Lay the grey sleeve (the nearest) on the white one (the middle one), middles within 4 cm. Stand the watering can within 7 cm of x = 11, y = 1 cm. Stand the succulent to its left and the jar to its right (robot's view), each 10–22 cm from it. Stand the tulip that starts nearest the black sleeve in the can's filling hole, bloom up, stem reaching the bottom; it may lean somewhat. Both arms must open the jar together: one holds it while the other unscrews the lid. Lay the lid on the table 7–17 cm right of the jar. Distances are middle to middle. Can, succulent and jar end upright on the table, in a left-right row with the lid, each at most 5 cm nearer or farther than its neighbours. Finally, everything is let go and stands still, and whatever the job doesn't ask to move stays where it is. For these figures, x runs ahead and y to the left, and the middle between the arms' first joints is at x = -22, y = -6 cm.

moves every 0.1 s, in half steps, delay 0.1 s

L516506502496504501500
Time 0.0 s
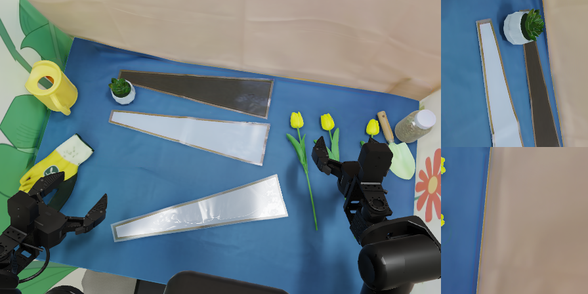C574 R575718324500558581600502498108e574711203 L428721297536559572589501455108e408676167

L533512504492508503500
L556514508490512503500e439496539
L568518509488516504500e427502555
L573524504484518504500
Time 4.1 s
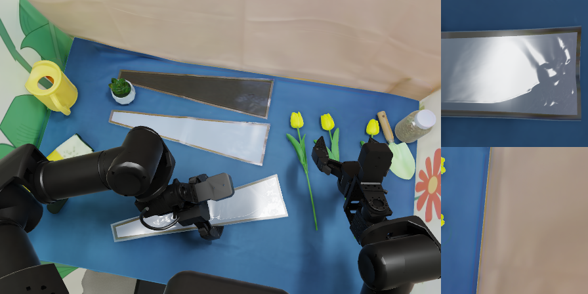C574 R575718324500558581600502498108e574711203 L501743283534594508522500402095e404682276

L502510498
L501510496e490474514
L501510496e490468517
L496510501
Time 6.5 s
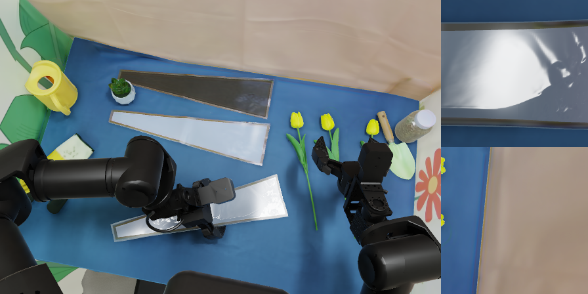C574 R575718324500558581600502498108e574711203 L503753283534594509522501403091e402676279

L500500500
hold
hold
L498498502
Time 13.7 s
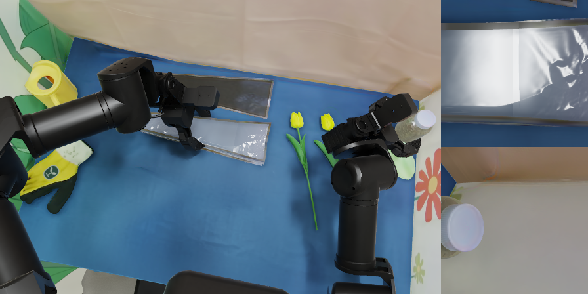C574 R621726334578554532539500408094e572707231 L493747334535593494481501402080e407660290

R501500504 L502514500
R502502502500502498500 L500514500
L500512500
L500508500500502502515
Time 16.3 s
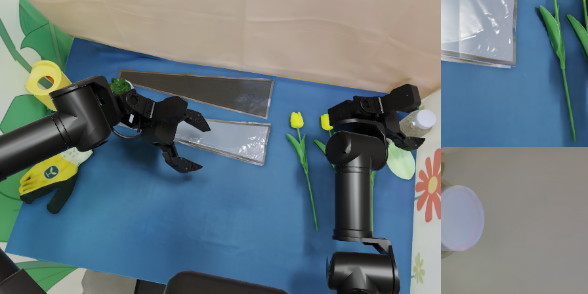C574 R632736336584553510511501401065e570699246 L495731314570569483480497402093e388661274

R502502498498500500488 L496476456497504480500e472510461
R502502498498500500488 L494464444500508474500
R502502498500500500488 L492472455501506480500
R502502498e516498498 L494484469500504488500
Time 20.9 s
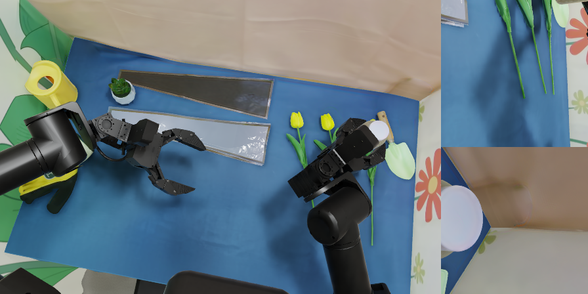C574 R594722325567550555561507421065e575710212 L494723302581554480475502403093e381661265

R428508474500474500490
R455508482500484500490
R457504482500484498490
R443502480500478498490
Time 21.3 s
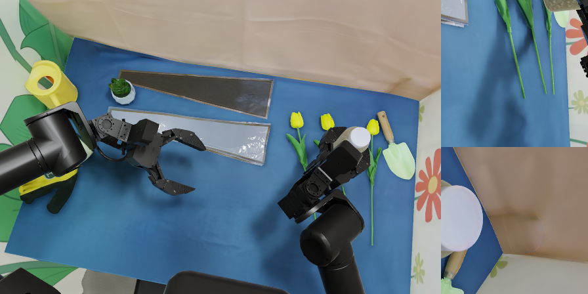C574 R582722321558549566572507431065e576711204 L494723302581554480475502403093e381661265

R428504474500474498490
R455504482500484498490e496500468
R455504482500484498490e494500471
R442504478500480500490
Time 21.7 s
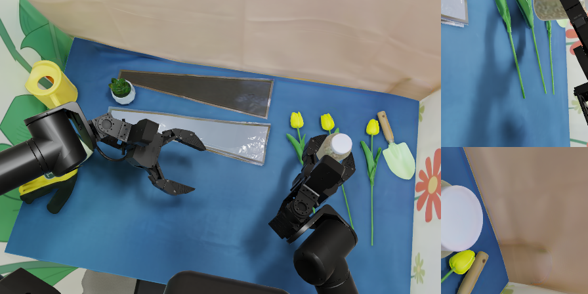C574 R571722318548547574581506442065e578710198 L494723302581554480475502403093e381661265

R428506474498474498490
R455506482498482498490
R455504482498484498490
R442504478498478498490
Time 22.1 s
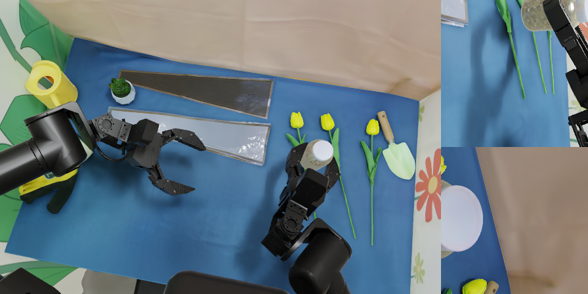C574 R560723314538548579589505454065e579709193 L494723302581554480475502403093e381661265

R426504474498474498490
R455504482500484498490e497498480
R453504482498484498490e498498482
R442506476498480498490
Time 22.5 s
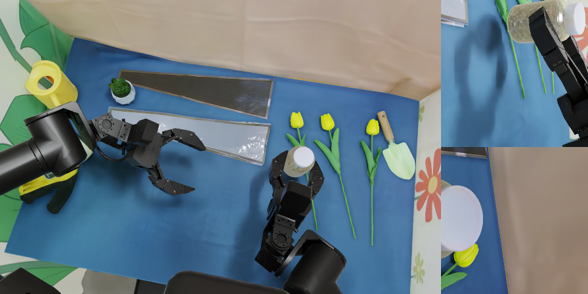C574 R549724310527548583595503468065e581708191 L494723302581554480475502403093e381661265

R428504474498474498490
R455504480498484498490
R455502482498484500490
R440504478496478499490
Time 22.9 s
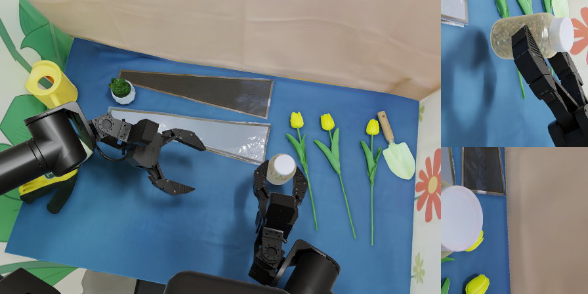C574 R539724306516549586598502480065e582707190 L494723302581554480475502403093e381661265

R430506473496474499490
R453500484498484500490
R457508484498484498490
R449514483498482498490
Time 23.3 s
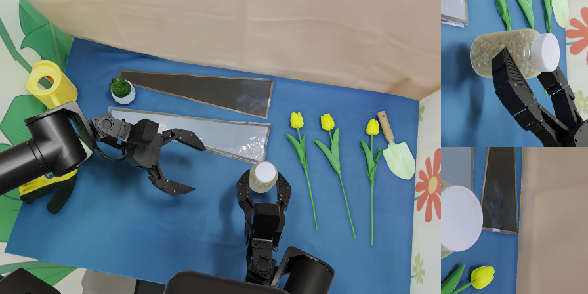C574 R526726301503551586600501496065e584707190 L494723302581554480475502403093e381661265

R449516481498482498490
R473510492498490498490
R490518497
R494526499500498500490
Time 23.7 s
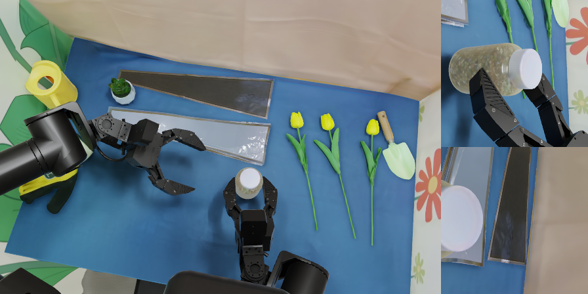C574 R520728299497552585600500504065e585707191 L494723302581554480475502403093e381661265

R492530497
R494526497
R495520497498498500490
R495516497
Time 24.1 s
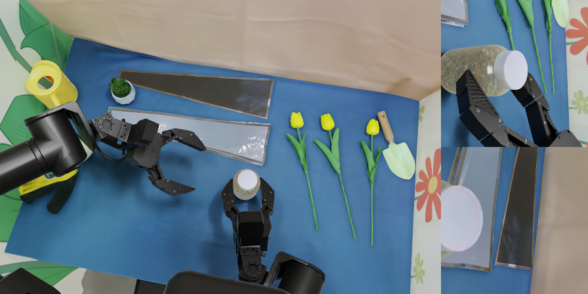C574 R518732298496553585600500505065e585706190 L494723302581554480475502403093e381661265

R500516498e496500488
R500516500
R500516500
R500512502
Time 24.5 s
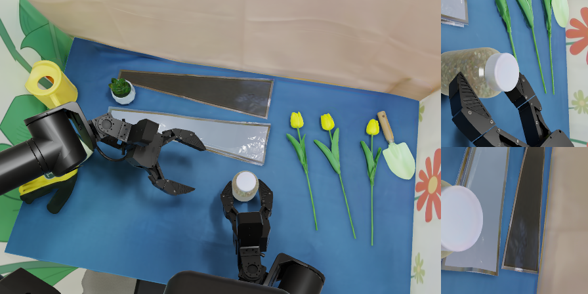C574 R518736298495553585600500506065e585706189 L494723302581554480475502403093e381661265

R500508500500500500526
R500504498500500500526
R498506498500500500522
R497506496498500500510
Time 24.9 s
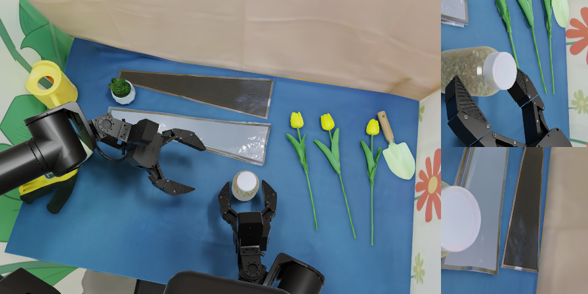C574 R518736299495552585600500505084e585706189 L494723302581554480475502403093e381661265

R499508496
R500506498
hold
hold
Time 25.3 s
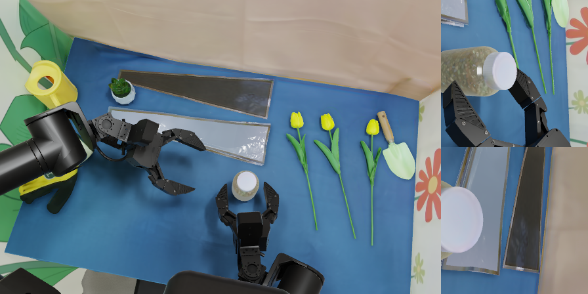C574 R518736298495553585600500506090e585706189 L494723302581554480475502403093e381661265

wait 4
R499484496
R501466494
R499444496496498503500
R501436496493498505500
R503452508485496508500
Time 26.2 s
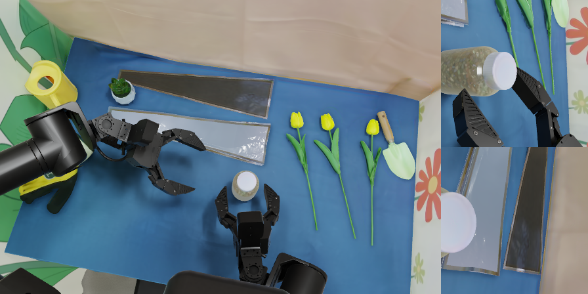C574 R518729296493557582600502507090e581708191 L494723302581554480475502403093e381661265

R504482516475494511500
R511492525471498510500 L510506497
R516498526469500508500 L520512495
R511498525469502508500 L541526488
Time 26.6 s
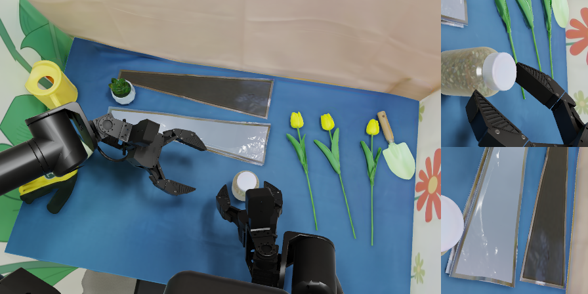C574 R517729296484574565599511511090e575710201 L495724301581554480475502403093e382662266

R511496523468506504500e587474631 L555538486
R505496520478506503500e665448629 L542530486
R521508507475506493500e703394656 L541530488
R519502505475506491500 L551536489
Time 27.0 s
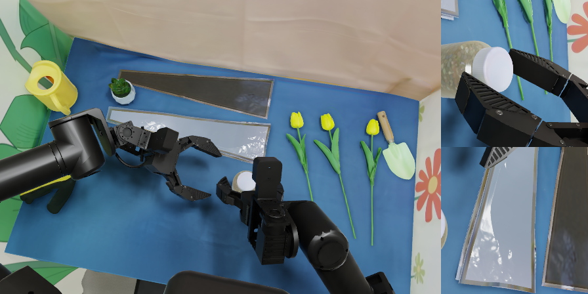C574 R517729298482585549598519503090e585703222 L505731300581555480475502403093e387667269

R516494510481504491500 L550534485
R512490513481508493500 L549534487
R507488507479512495500 L547534489
R509486509483510494500e518416572 L542530486e531538506
